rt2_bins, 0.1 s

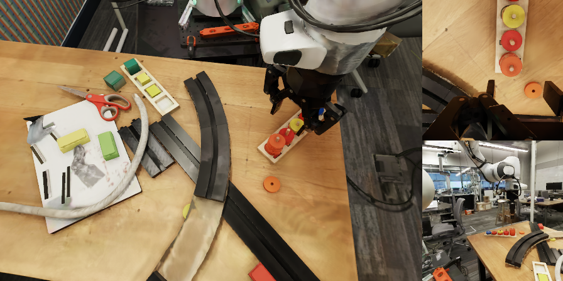R 567 99 139, 0 0 -100, 78 63 0, 56. Camera 805 -63 535, -45 3 -89, 5 100 0

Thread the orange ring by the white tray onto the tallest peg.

1 128 128 128 128 128 128 83
